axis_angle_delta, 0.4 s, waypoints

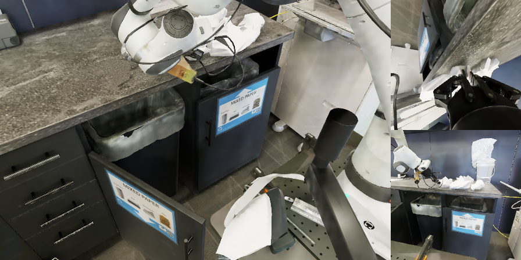R 662 72 51, 62 -44 -66, 75 58 32, 17. Camera -100 553 581, 58 -40 -71, -57 -82 0

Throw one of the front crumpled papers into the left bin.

position: -4.4 0.0 5.0; rotation: 0.01 0.03 1.00 5.5; gripper: 0.0
